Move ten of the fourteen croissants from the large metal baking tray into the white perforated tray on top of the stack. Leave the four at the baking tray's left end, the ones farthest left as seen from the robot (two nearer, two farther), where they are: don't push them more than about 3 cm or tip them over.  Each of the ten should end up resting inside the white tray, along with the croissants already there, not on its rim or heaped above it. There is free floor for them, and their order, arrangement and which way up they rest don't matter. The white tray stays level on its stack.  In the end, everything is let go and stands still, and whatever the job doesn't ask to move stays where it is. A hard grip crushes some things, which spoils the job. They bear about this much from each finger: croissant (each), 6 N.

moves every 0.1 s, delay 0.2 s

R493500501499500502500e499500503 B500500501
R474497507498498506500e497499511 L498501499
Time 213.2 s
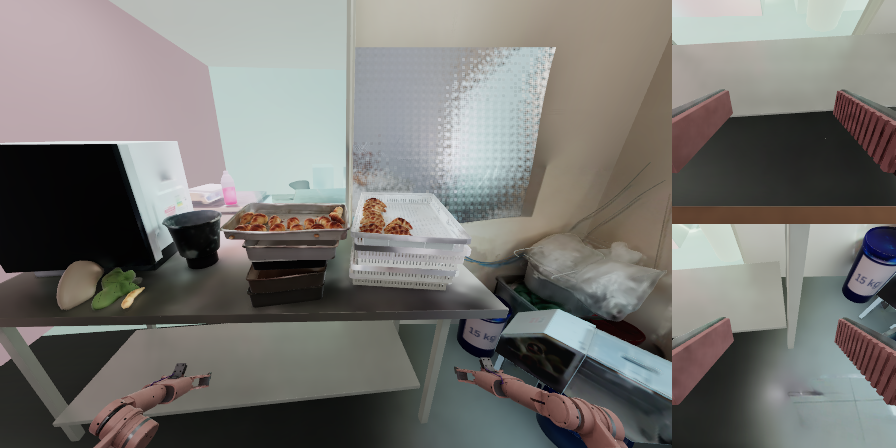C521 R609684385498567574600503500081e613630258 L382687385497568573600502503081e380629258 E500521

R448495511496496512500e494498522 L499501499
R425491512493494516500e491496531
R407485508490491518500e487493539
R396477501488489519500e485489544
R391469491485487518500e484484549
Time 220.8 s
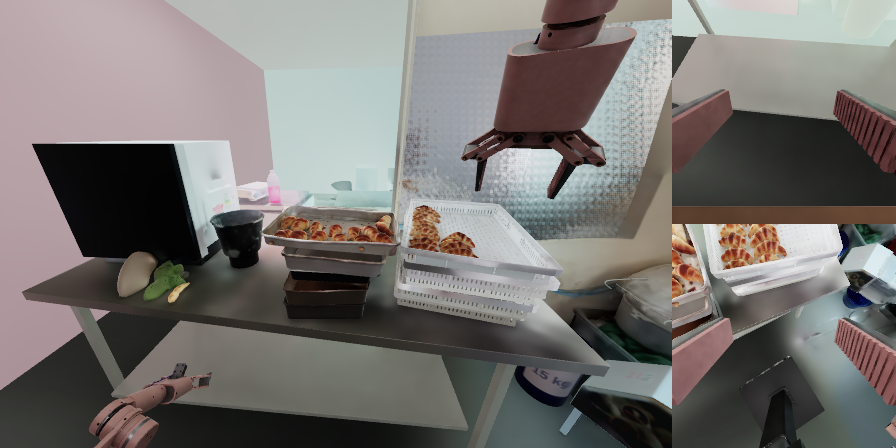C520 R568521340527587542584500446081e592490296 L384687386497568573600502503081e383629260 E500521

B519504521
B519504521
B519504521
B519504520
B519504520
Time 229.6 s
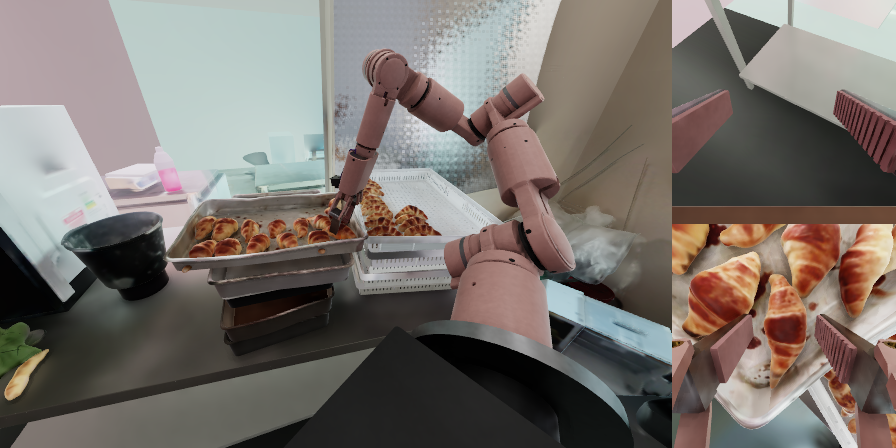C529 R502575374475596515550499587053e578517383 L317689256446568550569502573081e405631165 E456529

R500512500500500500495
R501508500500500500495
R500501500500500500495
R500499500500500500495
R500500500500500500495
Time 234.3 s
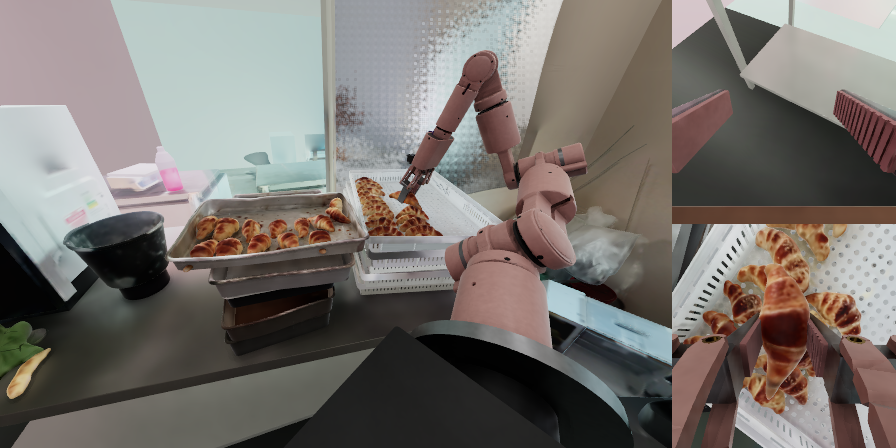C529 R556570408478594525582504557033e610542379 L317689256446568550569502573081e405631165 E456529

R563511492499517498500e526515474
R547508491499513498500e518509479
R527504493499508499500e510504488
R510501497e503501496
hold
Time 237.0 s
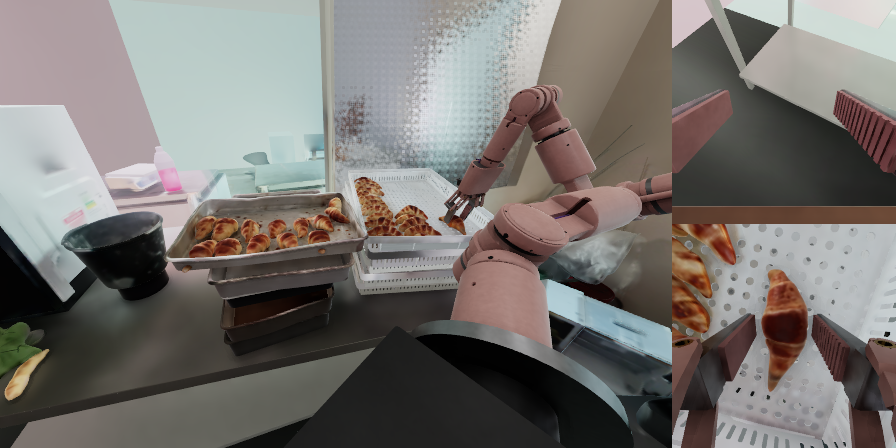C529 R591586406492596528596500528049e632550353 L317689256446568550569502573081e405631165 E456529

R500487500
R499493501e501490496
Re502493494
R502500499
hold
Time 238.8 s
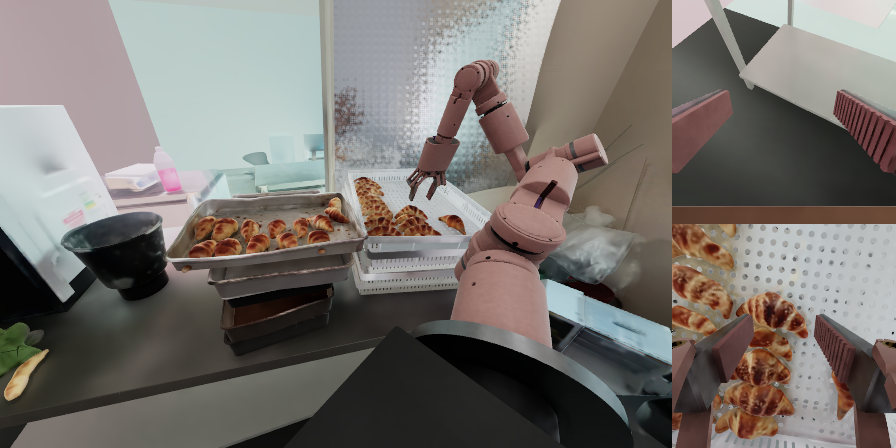C529 R564574421495595529599501515053e609538378 L317689256446568550569502573081e405631165 E456529

R435489502501506500500e439486523
R436493496501506499500e437488517
R436493491502505499500e437489510
R440494487503505499500e441490504
R446495484503505499500e445491499
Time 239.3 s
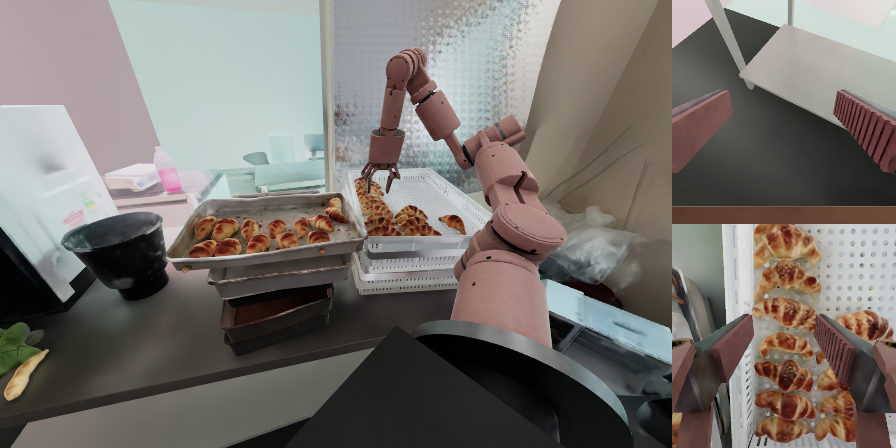C529 R530569422500595532600500501053e578532390 L317689256446568550569502573081e405631165 E456529

R453496482503504500500e451493496
R460497482502504500500e459495494
R468498484502503499500e466495493
R478498488502502500500e476497494
R488499493e487499497
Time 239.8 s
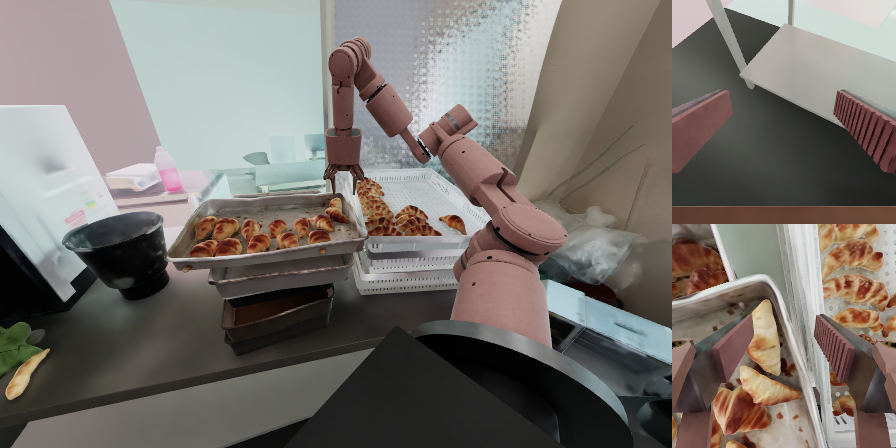C529 R504567414503593536600500492053e552528390 L317689256446568549569502573081e405631165 E456529

R495500497e495499498
hold
hold
hold
hold
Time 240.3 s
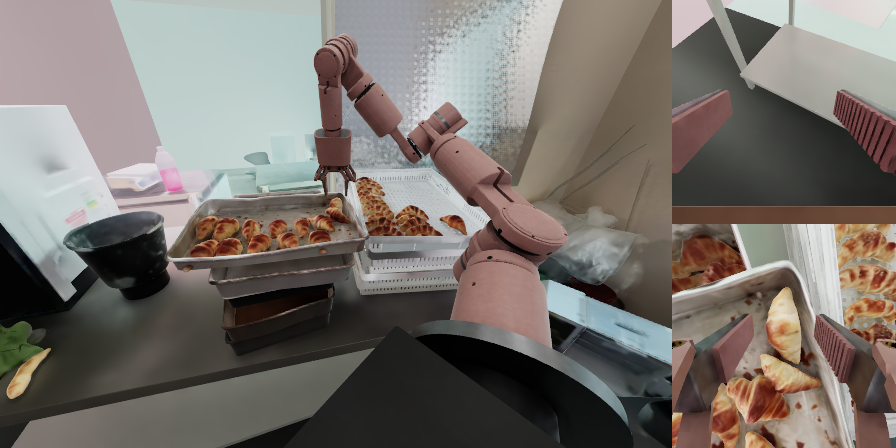C529 R500567411504593538600500490053e546528388 L317689256446568550569502573081e405631165 E456529

R499503500500498500495
R498506500500495500495
R497506500500494500495
R498506501500495499500
R498507501500495499500e509496500
R497507500500495500500e511496500
R500508500
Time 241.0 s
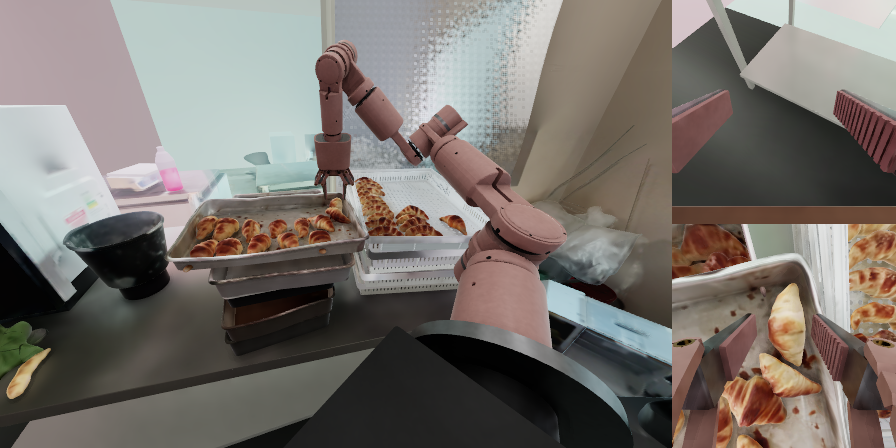C529 R498570411502593538600499499048e548529389 L317689256446568549569502573081e405631165 E456529

R500512500
R500514500
R501514500
R501508501
R500507501500500500495
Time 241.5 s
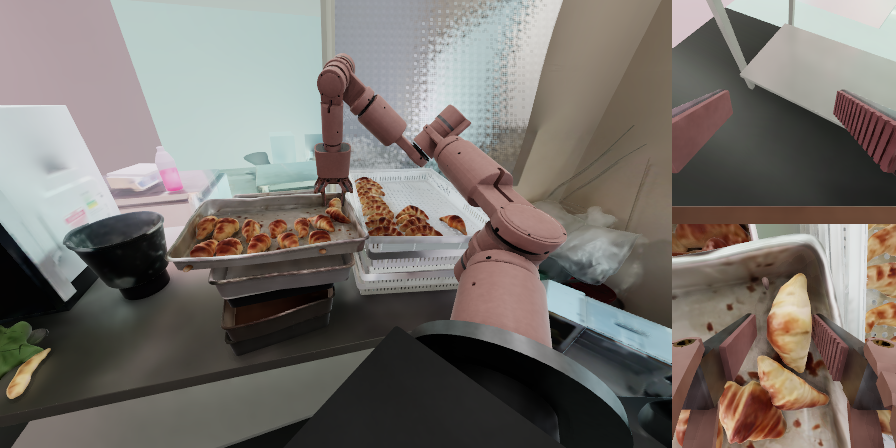C529 R498576411500593538600499502048e551530390 L317689256446568549569502573081e405631165 E456529

R500512500500500500495e507500501
R501508500500500500495e506498500
R501501500500500500495
R500500500500500500495
R500500500500500500495
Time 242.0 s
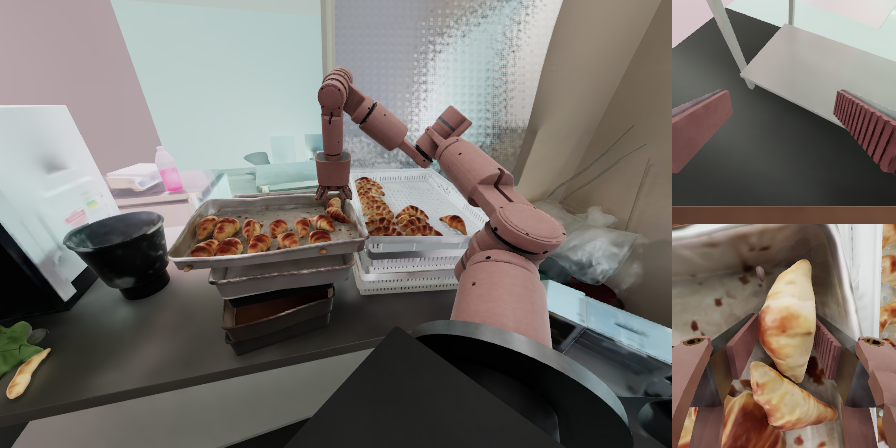C529 R498580411500593538600499502042e553531391 L317689256446568549569502573081e405631165 E456529

R500500500500500500495
R500499500500500500495
R500499500500500500495
R500500500500500500495
R500500500500500500495
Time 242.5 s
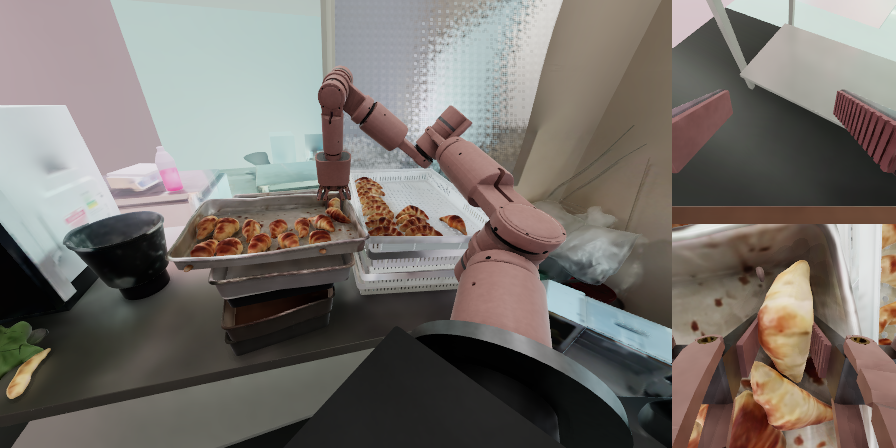C529 R498580411500593538600499502035e553531391 L317689256446568549569502573081e405631165 E456529

R500500500500500500495
R500500500500500500495
R500500500500500500495
R500500500500500500495
R500500500500500500509
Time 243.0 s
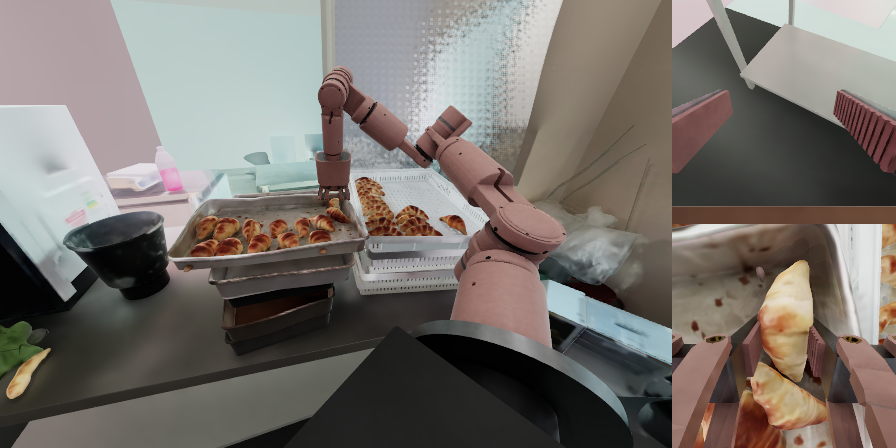C529 R498580411500593538600499502030e553531391 L317689256446568549569502573081e405631165 E456529

R500494500
R500488500
R500486500
R500489500
R499489500
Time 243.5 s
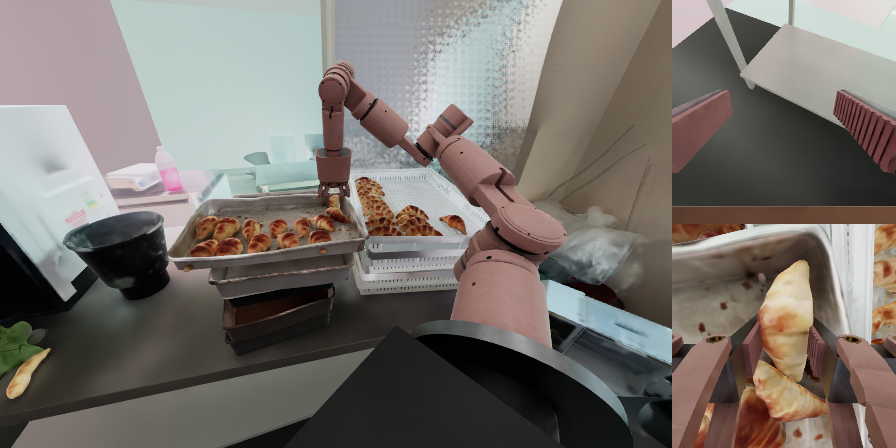C529 R498577411500593538600499502030e553530390 L317689256446568549569502573081e405631165 E456529

R499487500
R499486500
R500489500
R500489499e501489495
R499487499e500487494
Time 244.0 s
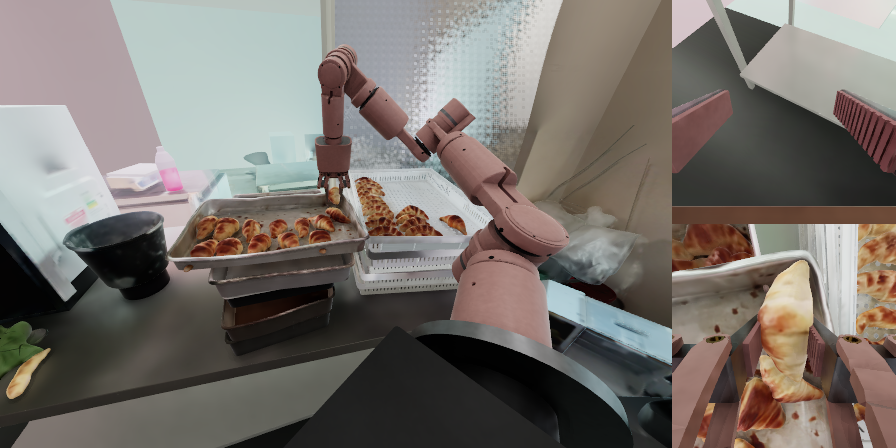C529 R498571411500593538600499502030e551526389 L317689256446568549569502573081e405631165 E456529

R500485500
R500489500
R499495500
hold
hold
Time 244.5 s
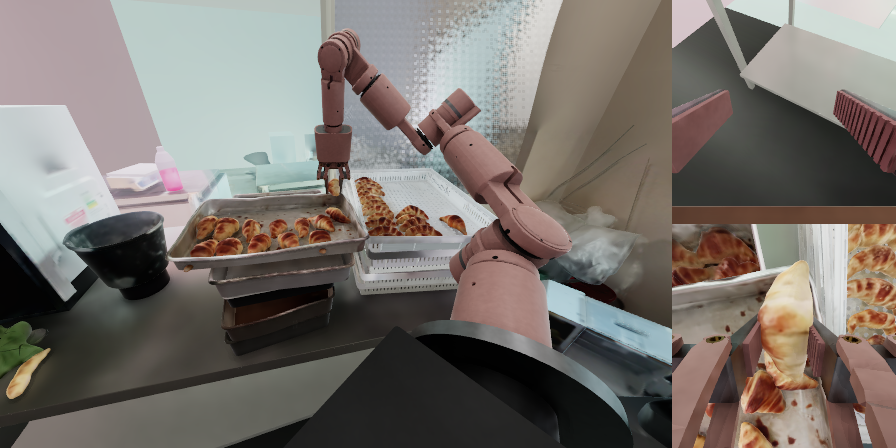C529 R498565411499593538600500502030e551522386 L317689256446568549569502573081e405631165 E456529

hold
R508500505500502500500e505500501
R528498518501510500500e518500503
R553497532503521501500e533501504
R577498539504529502500e547504505
R596503537503534502500e558509503
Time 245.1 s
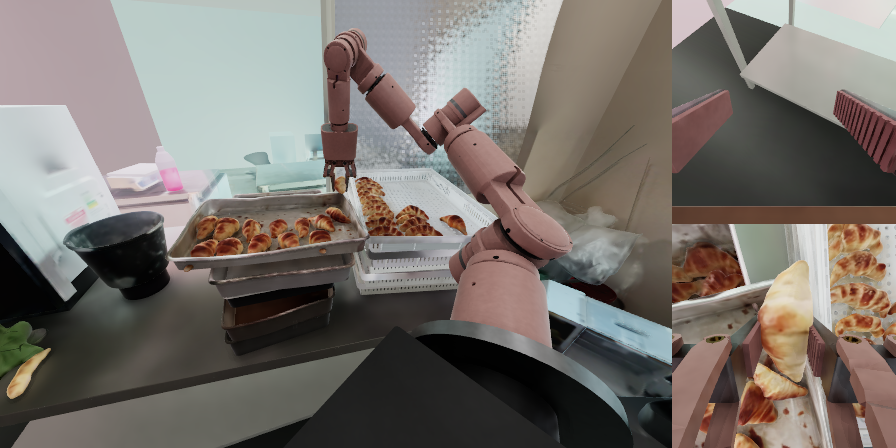C529 R506564417504592539600500491030e557522387 L317689256446568549569502573081e405631165 E456529

R607511529501537502500e562514499
R611519517500537502500e564520495
R607527503498536501500e560524490
R594532492497533501500e552526488
R576531485496528501500e542526487
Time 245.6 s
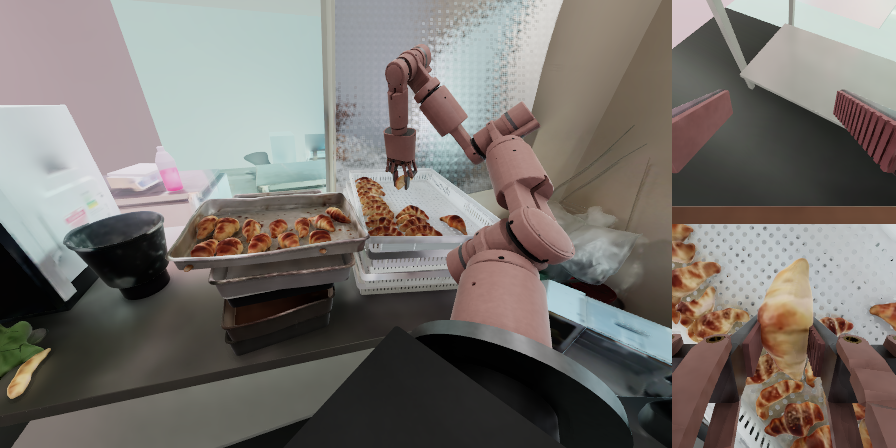C529 R561569432526591532572503431031e586529387 L317689256446568550569502573081e405631165 E456529

R555527484496520501500e531522489
R530517489498511501500e518514493
R511506496499504500500e506505497
R502501500
hold
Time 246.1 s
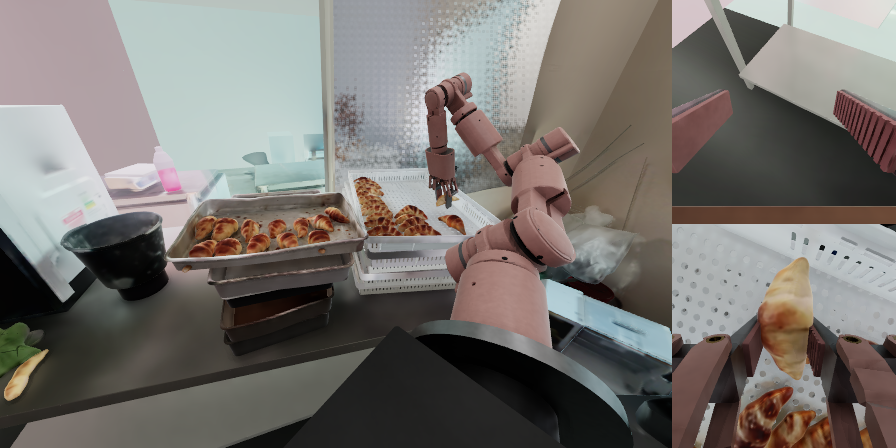C529 R592582426534593515540500409031e605540382 L317689256446568550569502573081e405631165 E456529

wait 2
R500506500
R500512500
R500512499
R500511499
R501510500
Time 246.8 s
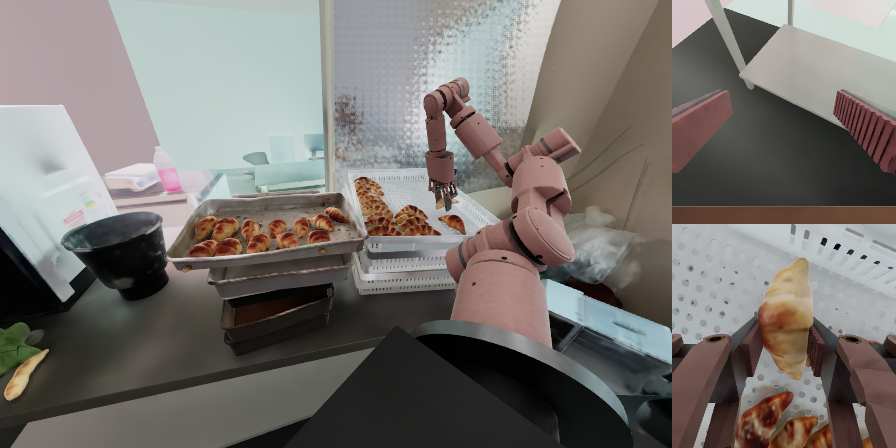C529 R592585426535593514540499408031e606540381 L317689256446568550569502573081e405631165 E456529

R501507500
R500502500500501500518
R500500500500501500518
R500500500500500500511
R500499500
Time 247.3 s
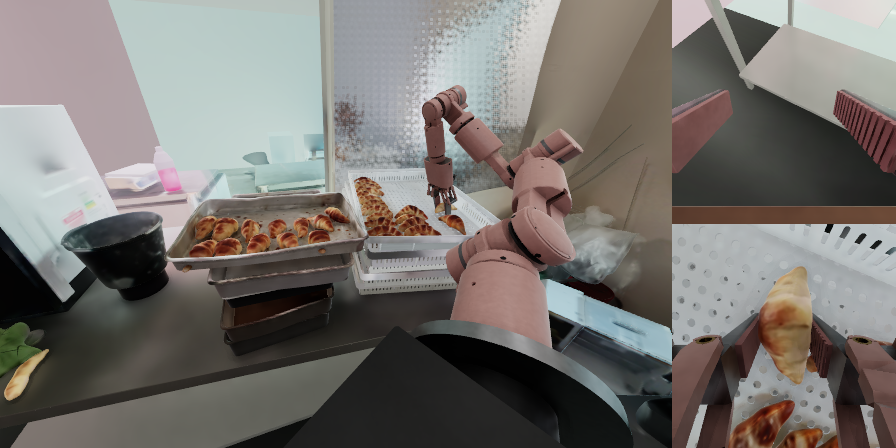C529 R592589426535592514540499408041e607541381 L317689256446568550569502573081e405631165 E456529

R500493500
R500488500
R500486500
R500486500500500500518
R499486500500500500518
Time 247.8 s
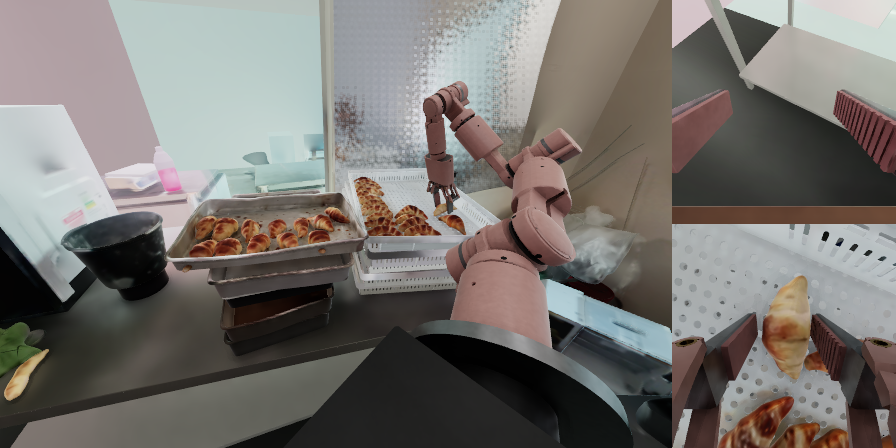C529 R592586426535592514540499408047e606541381 L317689256446568550569502573081e405631165 E456529

R499487501501500500511
R499493501
hold
hold
hold
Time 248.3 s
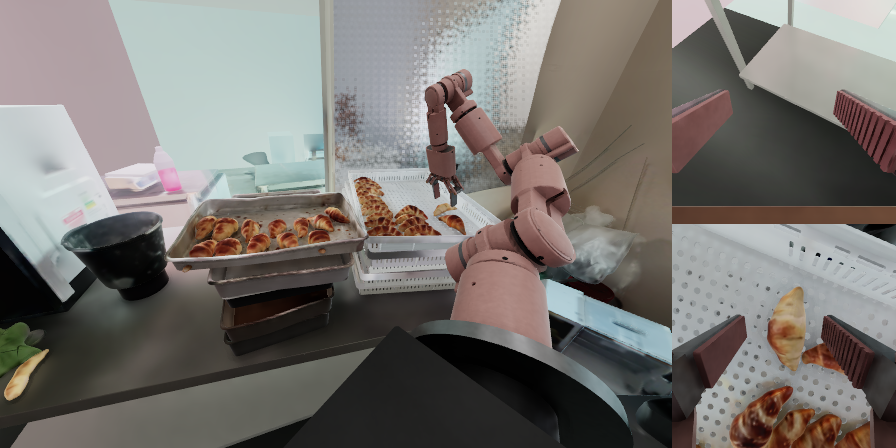C529 R592580426535592515539500408064e603538382 L317689256446568550569502573081e405631165 E456529

R492497502500497501500e497497501
R468488507503489501500e487490505
R437477510506479501500e473481509
R409470505506470502500e460474512
R388469490505463502500e448470511
R375474469504458501500e439470507
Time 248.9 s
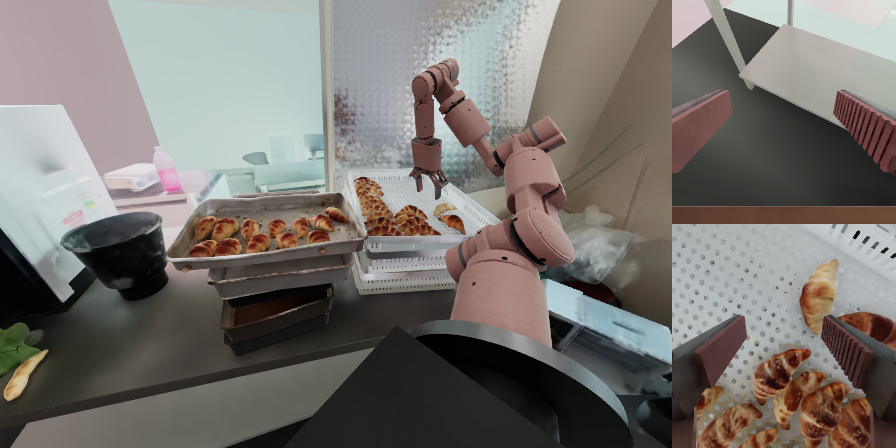C529 R572573428528592527560505420064e595533385 L317689256446568550569502573081e405631165 E456529

R374483446501455499500e434472502
R384494423498455497500e431476496
R404504409496457496500e434482490
R428510406494461495500e440488487
R453513414494468494500e449493485
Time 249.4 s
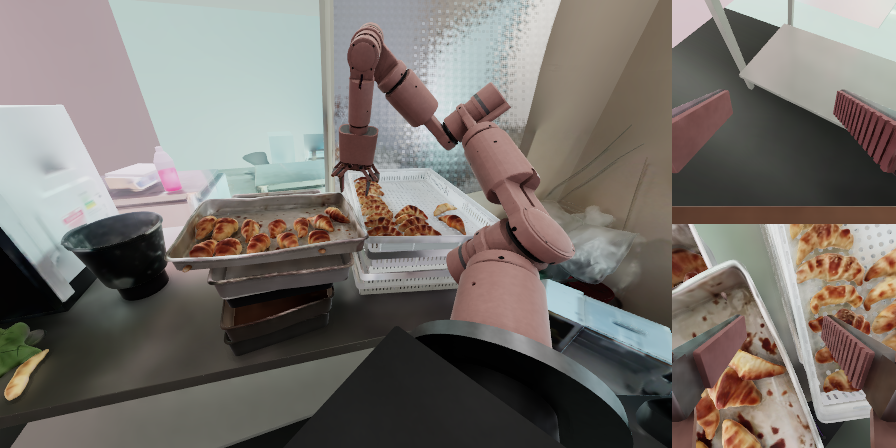C529 R508564400499592539599506489064e562519386 L317689256446568549569502573081e405631165 E456529

R473512432495476494500e462496487
R487508460497486496500e478498491
R496503486499495499500e492500497
R500500498
hold
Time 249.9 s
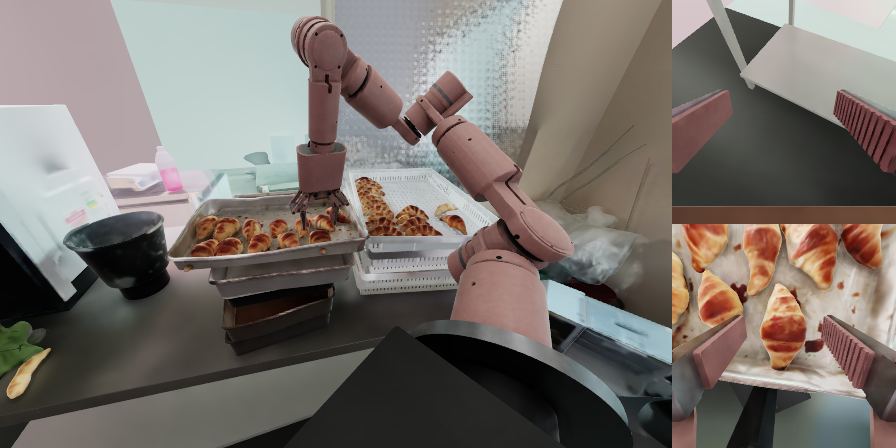C529 R489570366491596528594499534064e541516380 L317689256446568549569502573081e405631165 E456529

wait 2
R500503500500501500500
R501506500500502500500
R501510500
R501513500
R501514500
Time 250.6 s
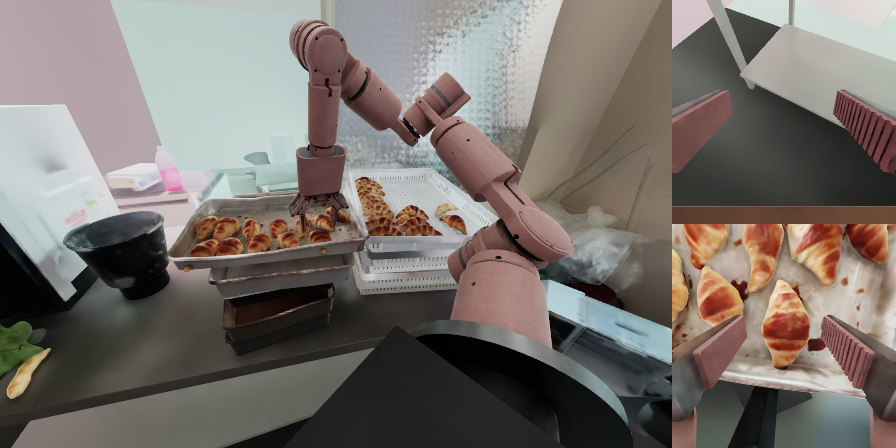C529 R489571365491596528594499533064e540516380 L317689256446568549569502573081e405631165 E456529

R500513500
R500513500500500500495
R501513501500500500495
R501507501500500500495
R500501500500500500495
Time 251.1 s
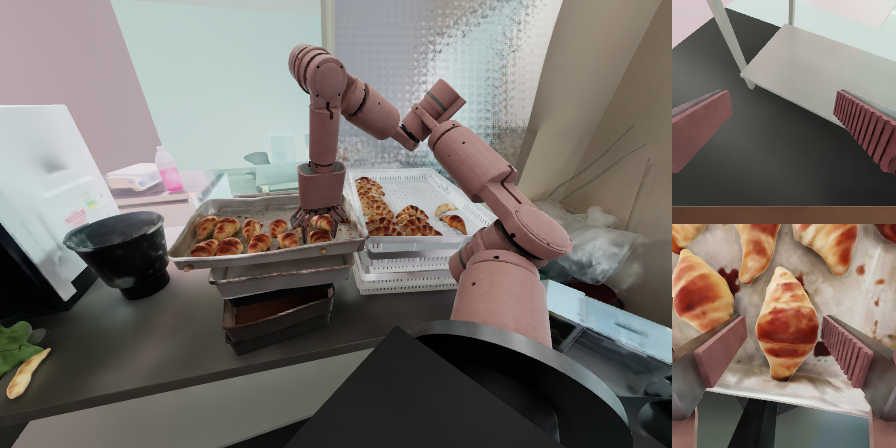C529 R489579365491596528594499533062e541519382 L317689256446568549569502573081e405631165 E456529

R500500500500500500495
R500500500500500500495
R500500500500500500495
R500500500500500500495
R500500500500500500495
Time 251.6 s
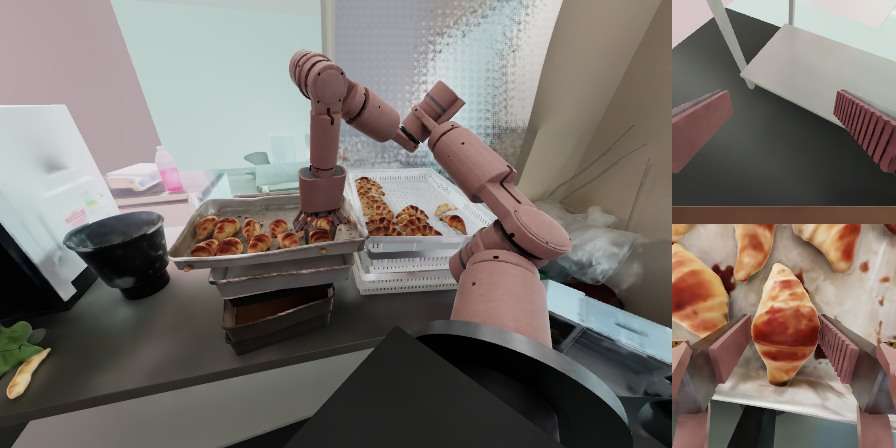C529 R489580365491596527594499533054e541520382 L317689256446568549569502573081e405631165 E456529

R500500500500500500495
R500500500500500500495
R500500500500500500495
R500500500500500500495
R500500500500500500495
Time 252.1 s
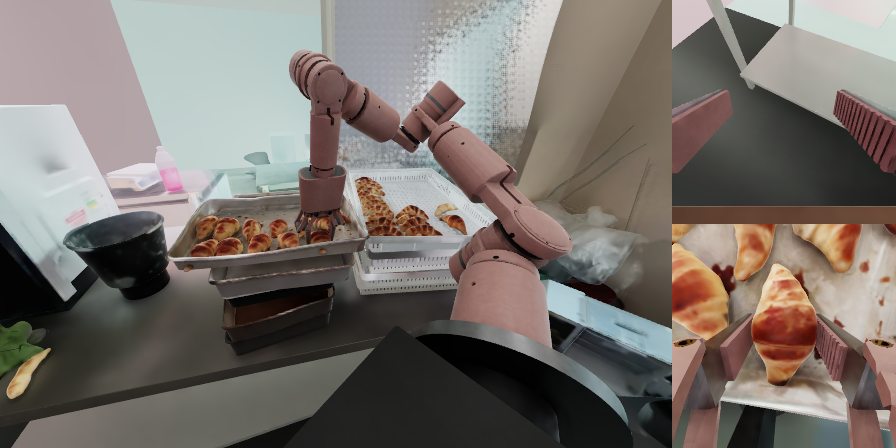C529 R489580365491596527594499533047e541520382 L317689256446568549569502573081e405631165 E456529

R500500500500500500495
R500500500500500500495
R500500500500500500495
R500494500500500500509
R500488500
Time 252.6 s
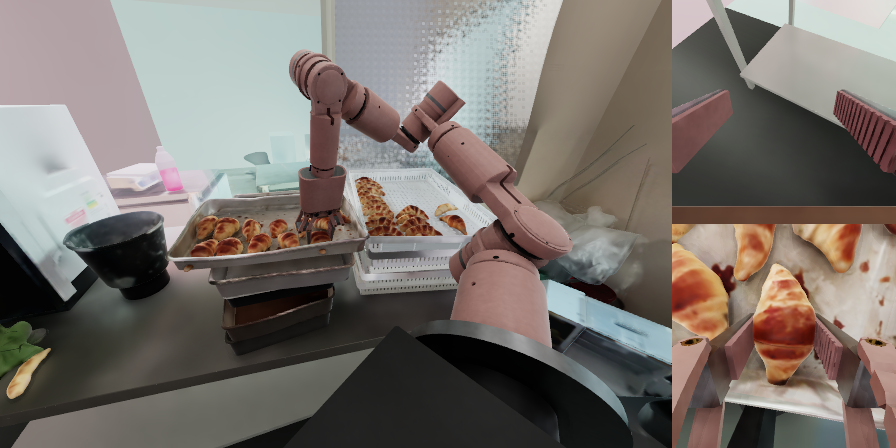C529 R489580365491596527594499533044e541520382 L317689256446568549569502573081e405631165 E456529

R500486500
R500487500
R499487500
R500486499
R500486499
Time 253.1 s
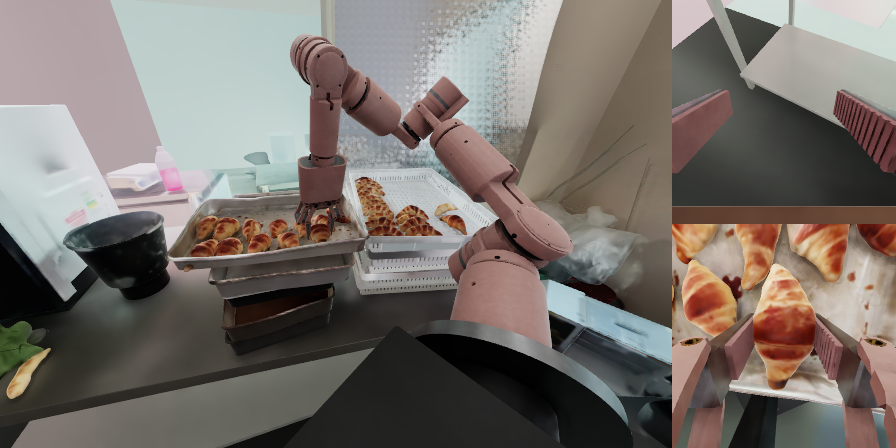C529 R489574366491596528595500533044e541518381 L317689256446568549569502573081e405631165 E456529

R499487500
R500487500e503489494
R500487500e504488493
R500486500
R500487500
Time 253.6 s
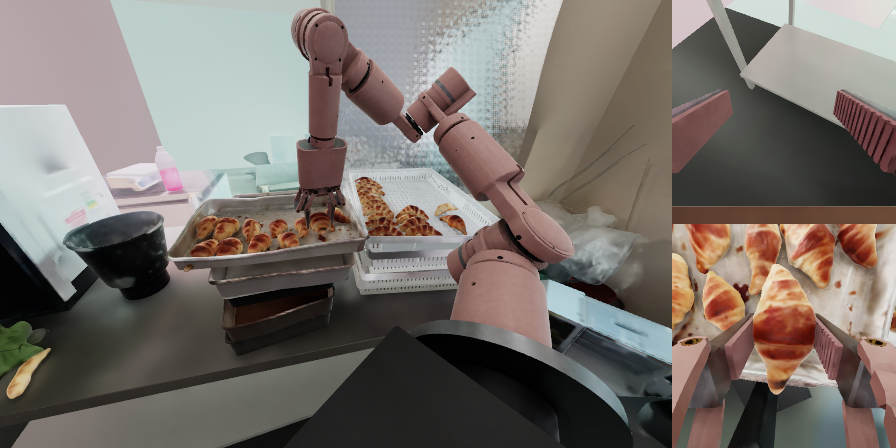C529 R489567365491596528594499533044e541514378 L317689256446568549569502573081e405631165 E456529

R500493500
hold
hold
hold
R501497509501503501500e504499501
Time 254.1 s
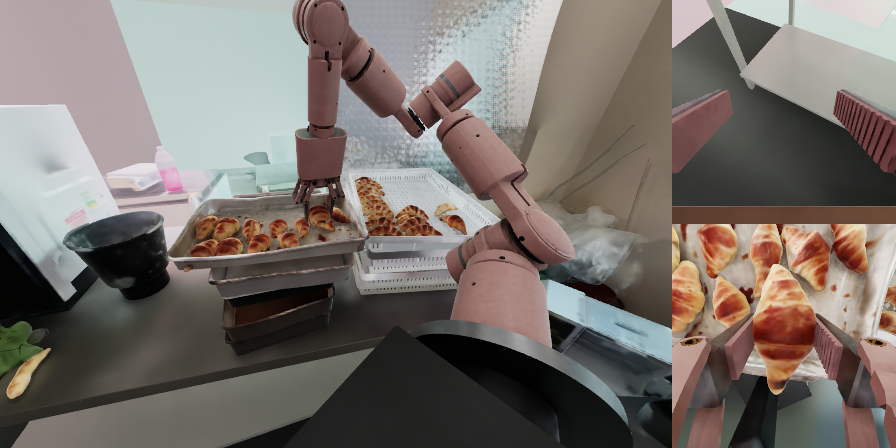C529 R489563365491596527594500533044e543511377 L317689256446568549569502573081e405631165 E456529

R505491533503509504500e517498505
R515483563505517507500e534499509
R534478589506526508500e549501511
R559480606505532508500e561506511
R588488611504535508500e569514510
R615502602502537505500e571522507
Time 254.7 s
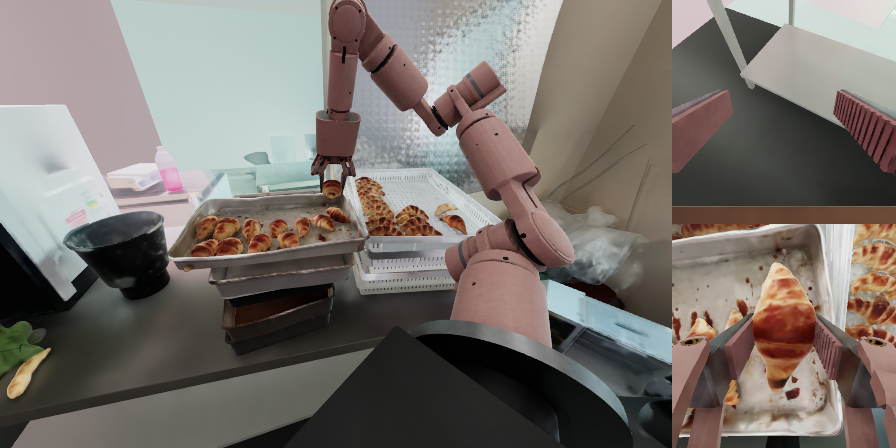C529 R500555397492592538600507502044e558512380 L317689256446568549569502573081e405631165 E456529

R633522583497537502500e567530503
R637541557493534500500e560536499
R629554531490530499500e551539497
R607556510489523498500e540537496
R577549497490516498500e527529495
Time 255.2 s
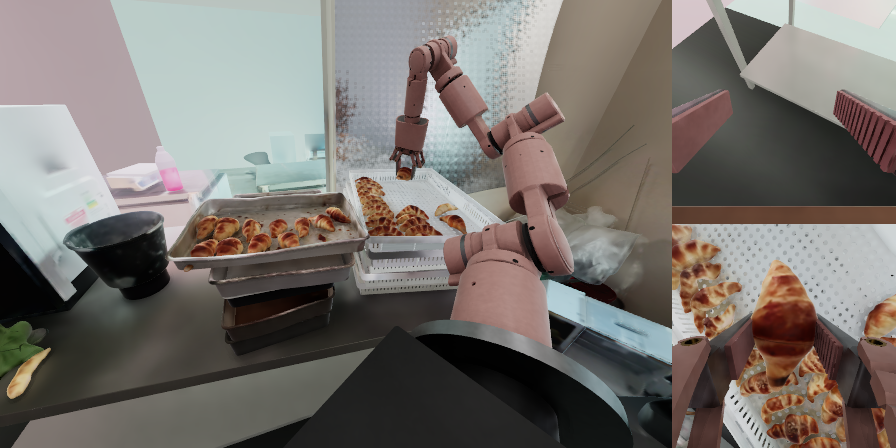C529 R566565442515593534580509440044e592525383 L317689256446568550569502573081e405631165 E456529

R544531495493510499500e515518497
R515511498498503500500e505507499
R502502499
hold
hold
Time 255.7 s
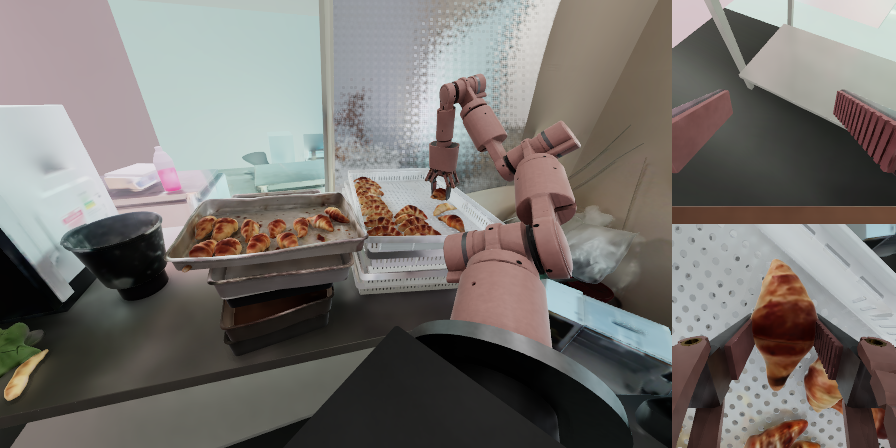C529 R595582443523596519565500424044e604537382 L317689256446568549569502573081e405631165 E456529

hold
R500506500
R500512500
R501514500
R501513500
R500511499
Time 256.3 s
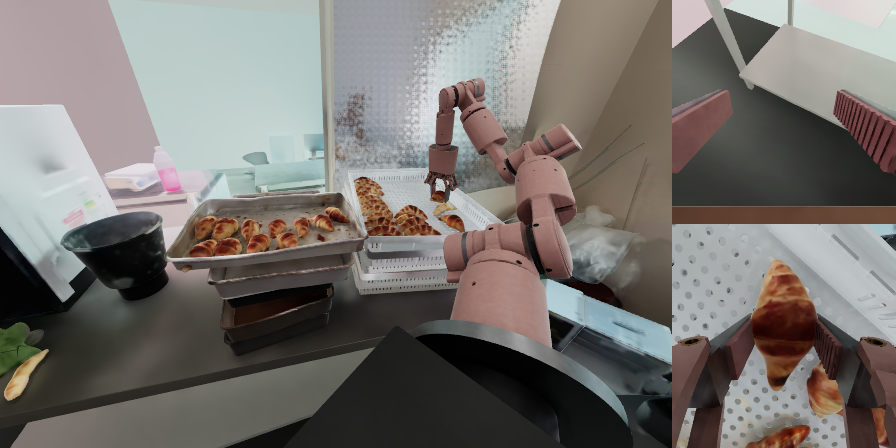C529 R594585443523595519565500424044e605538381 L317689256446568549569502573081e405631165 E456529

R500505499499500500518
R501501500500500500518
R500499500500500500511
hold
R500494500
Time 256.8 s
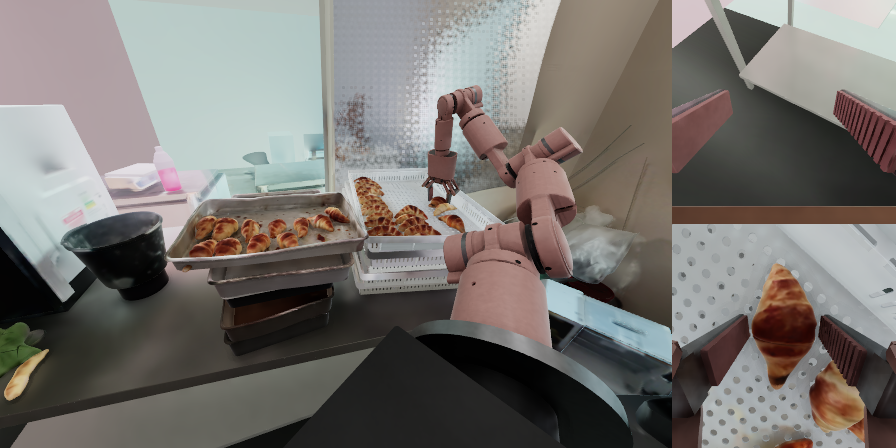C529 R595589443523596519565500424060e606540381 L317689256446568549569502573081e405631165 E456529

R500488500
R499486501
R500486501500500500495
R500486500500500500495
R499486500500500500495
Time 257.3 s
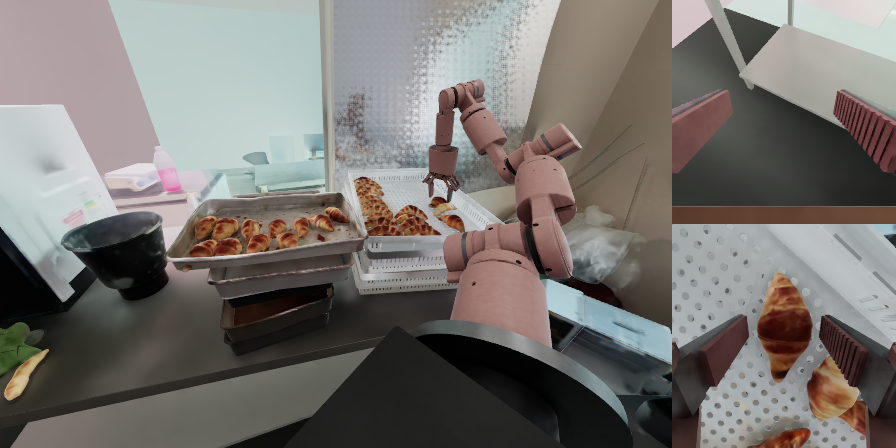C529 R595584443523596519565499424061e604538382 L317689256446568549569502573081e405631165 E456529

R499486500
R499490500
R499496500
hold
hold
